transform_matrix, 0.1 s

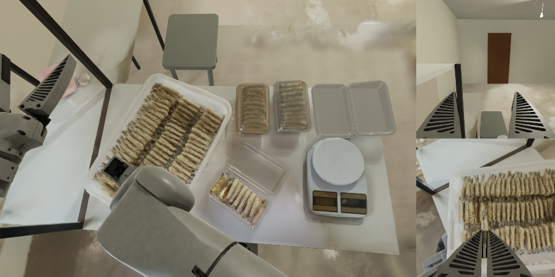R 286 84 142, 13 32 -94, 87 -48 -5, 7. L 468 232 426, 99 0 -11, 0 -100 0, 119. Base. Camera 240 -123 755, 29 10 -95, 8 -99 -8
right matrix: 0.468 0.874 0.128 0.286 0.814 -0.483 0.322 0.084 0.343 -0.046 -0.938 0.142; gripper: 0.007
left matrix: 0.109 0.004 0.994 0.468 0.004 -1.000 0.004 0.232 0.994 0.004 -0.109 0.426; gripper: 0.119
base: 0.000 0.000 0.000

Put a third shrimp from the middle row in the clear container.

right matrix: 0.489 0.867 0.091 0.278 0.805 -0.490 0.335 0.023 0.335 -0.090 -0.938 0.139; gripper: 0.005
